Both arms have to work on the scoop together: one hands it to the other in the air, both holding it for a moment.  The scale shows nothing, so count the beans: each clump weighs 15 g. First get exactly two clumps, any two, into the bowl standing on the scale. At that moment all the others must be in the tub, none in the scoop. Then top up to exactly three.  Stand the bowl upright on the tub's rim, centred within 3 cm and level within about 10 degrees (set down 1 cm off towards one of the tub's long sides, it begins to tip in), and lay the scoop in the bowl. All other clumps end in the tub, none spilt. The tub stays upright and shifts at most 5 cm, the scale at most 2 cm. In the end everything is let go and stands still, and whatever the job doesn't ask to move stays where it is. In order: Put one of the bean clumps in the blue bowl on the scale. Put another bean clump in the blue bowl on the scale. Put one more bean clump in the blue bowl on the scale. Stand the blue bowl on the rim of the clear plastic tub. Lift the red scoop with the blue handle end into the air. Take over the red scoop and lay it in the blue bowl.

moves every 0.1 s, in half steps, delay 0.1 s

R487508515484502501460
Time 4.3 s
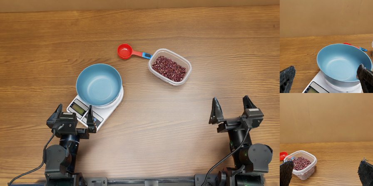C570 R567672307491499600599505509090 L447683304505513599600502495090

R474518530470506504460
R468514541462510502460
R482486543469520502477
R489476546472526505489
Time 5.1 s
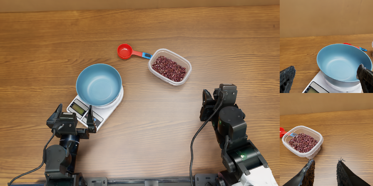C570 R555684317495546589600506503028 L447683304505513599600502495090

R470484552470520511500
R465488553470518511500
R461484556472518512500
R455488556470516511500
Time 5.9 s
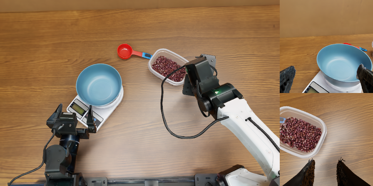C570 R545691330507584554599503484028 L447683304505513599600502495090

R442500557468512514500
R441502556466512513500
R441504559466512513500
R456500545482510512500
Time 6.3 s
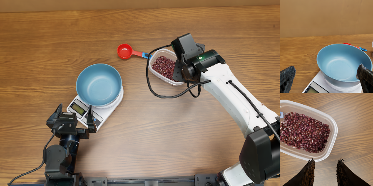C570 R538694337507595532598500478028 L447683304505513599600502495090

R461502541484510513500
R466500535481510509500
R463502542481508509500
R471504534490506507500
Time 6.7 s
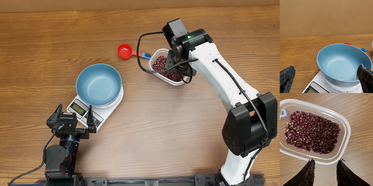C570 R532695342505599516597499474028 L447683304505513599600502495090

R476502527491506509500
R480498525491506506500
R480500528491506506500
R483506527491506506500
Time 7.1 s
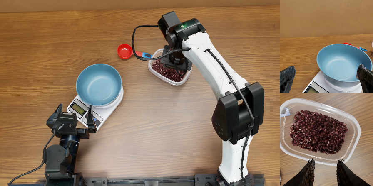C570 R529696344504599509596499473028 L447683304505513599600502495090

R484506526489508505500
R486506527492508504500
R489506526495508504500
R493504520498506503500
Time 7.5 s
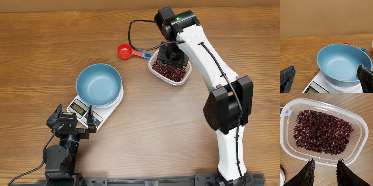C570 R527697346503600502596497472028 L447683304505513599600502495090

R497500515
R501498513
R501500513
R501500513
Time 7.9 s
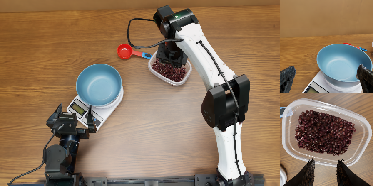C570 R526697347503600501596498471028 L447683304505513599600502495090

R501502508
R501502506
hold
hold
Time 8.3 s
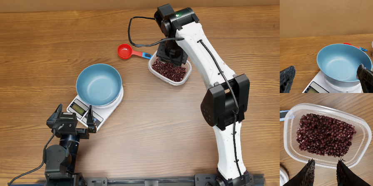C570 R526697348502600502595499470028 L447683304505513599600502495090

hold
hold
R485514504497506505500
R471526509493510510500
R460540511489516512500
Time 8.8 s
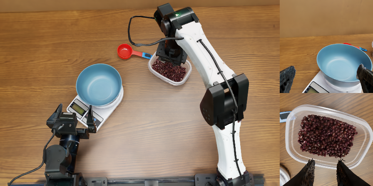C570 R524699350500600501595500468028 L447683304505513599600502495090

R453544508488518514500
R463548503485512507500
R477548498483508500500
R485536497488502499500
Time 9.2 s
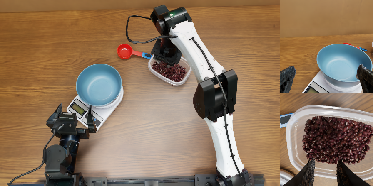C570 R521706351497600494592500460028 L447683304505513599600502495090

R490534497
R490526497
R492520494
R494516491
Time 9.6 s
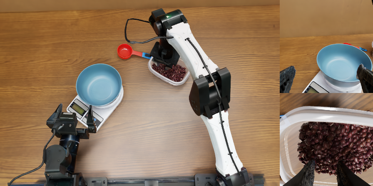C570 R520712351498599490591498459028 L447683304505513599600502495090

R493516493
R494512491
R494508491
R493506493
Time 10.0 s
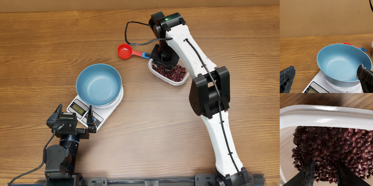C570 R520715351497599489591498459028 L447683304505513599600502495090

R495504494
R495506494
R495508494
R493512493
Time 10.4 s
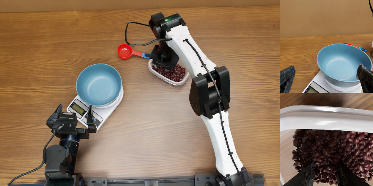C570 R520716351497599489591498459028 L447683304505513599600502495090

R494514491
R495514489
R495514489
R495514489
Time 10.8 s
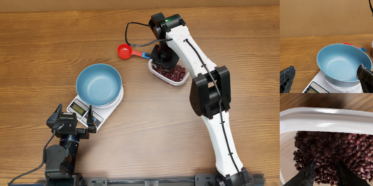C570 R520716351497599490591499459028 L447683304505513599600502495090

R495514489
R495514489
R495514489
R495514489
R495514489
R495514489497498498495
R495514489497498498495
R495514489498498499494
R497514490500498497494
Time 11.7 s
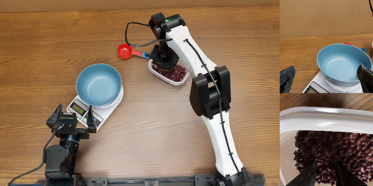C570 R520716351496599490591500459024 L447683304505513599600502495090

R498514489498498496494
R500512490499498494494
R501508496501498496494
R501506496501498496495
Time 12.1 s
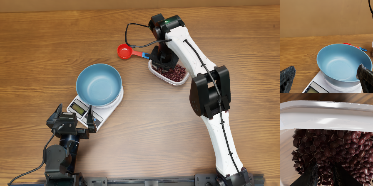C570 R519718351496599489591500459018 L447683304505513599600502495090

R501502496501498496495
R502502497501498496507
R502502497
R502500497
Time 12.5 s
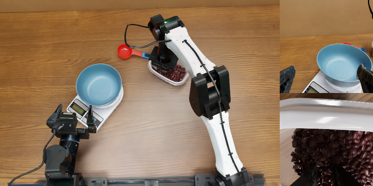C570 R519718351496599489591499459018 L447683304505513599600502495090

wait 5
R498492499
R497482500
R497458505504498501500
R495436507508498503500
R493408510517488507500
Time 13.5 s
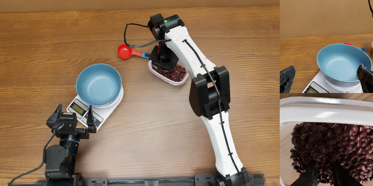C570 R520716350498599489591497459018 L447683304505513599600502495090

R491378513525478510500
R477364508531464512500
R464356506536456515500
R437378495536452515500
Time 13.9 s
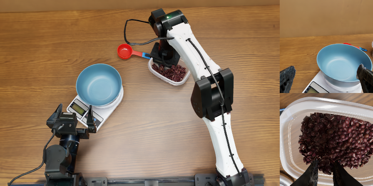C570 R520707350497600494594501466018 L447683304505513599600502495090

R421406483532450513500
R431436480523460509500
R432452474520460507500
R430454478521460508500
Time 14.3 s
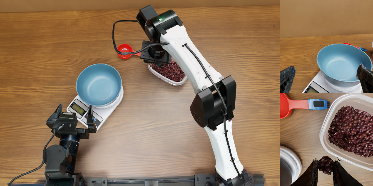C570 R509697348492600505599508488018 L447683304505513599600502495090

R447452482520466507500
R440444477523464509500
R433444477525462510500
R443446480521468508500
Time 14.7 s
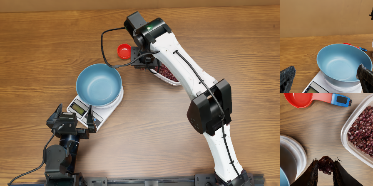C570 R498696345488599512599511507018 L447683304505513599600502495090

R435450474521466508500
R430452475523464509500
R436452477520466509500
R429450472520466509500
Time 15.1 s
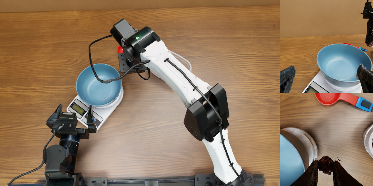C570 R488696341484597517597512521018 L447683304505513599600502495090

R424450473520466509500
R426452472520466509500
R419454472523464509500
R414454476525462510500
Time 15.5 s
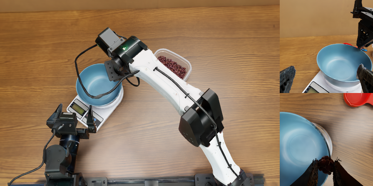C570 R477695336479596520592512537018 L447683304505513599600502495090

R428458481521466508500
R422464482523462509500
R416474484525460510500
R433482487519466508500
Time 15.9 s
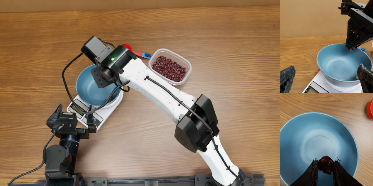C570 R466692332472592526584511552018 L447683304505513599600502495090

R444514482510470500500
R450534487505476493500
R454536492502480494500
R466534493500484493500
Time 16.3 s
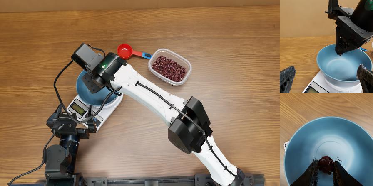C570 R457698330470592525577507564018 L447683304505513599600502495090

R479522495499488494500
R484514501500492497500
R487510501500494497500
R488510499498494499500
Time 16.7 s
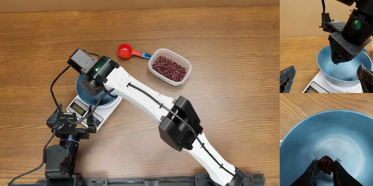C570 R456705329474594522576505565018 L447683304505513599600502495090

R487506501500494500500
R486504500500494500500
R486502500500494500500
R487504498500494500500
